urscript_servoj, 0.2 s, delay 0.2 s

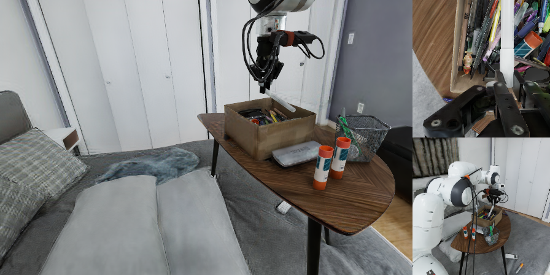R joints 0 21 5 -82 -1 106 -5, 683 53 158, 1 3 -100, -20 98 3, 15. Camera 34 463 335, 87 -25 -42, -31 -95 -6
servoj([-0.0052, 0.3703, 0.0927, -1.4228, -0.0161, 1.8423, -0.0821])
rq_move(210)

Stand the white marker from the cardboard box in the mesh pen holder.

servoj([-0.0595, 0.1938, 0.1042, -1.6204, 0.0943, 1.9681, -0.2152])
rq_move(255)
